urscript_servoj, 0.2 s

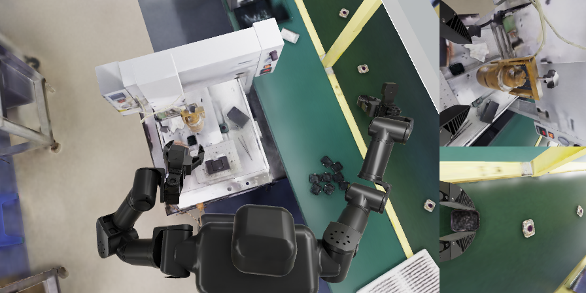R joints -43 -35 1 -63 2 61 40, 623 -536 28, 64 3 -77, 5 -100 0, 37. L joints 4 48 22 -153 125 63 79, 369 234 204, 80 -10 -59, -13 -99 -2, 94. Camera 139 101 1267, 20 1 -98, 3 -100 -1
servoj([-0.7561, -0.6056, 0.0090, -1.0926, 0.0430, 1.0636, 0.7046]) # right
rq_move(154) # right
servoj([0.0686, 0.8350, 0.3824, -2.6690, 2.1879, 1.0944, 1.3852]) # left
rq_move(0) # left

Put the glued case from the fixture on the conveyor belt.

servoj([-0.7665, -0.5952, 0.0133, -1.0578, 0.0445, 1.0353, 0.6976]) # right
rq_move(255) # right
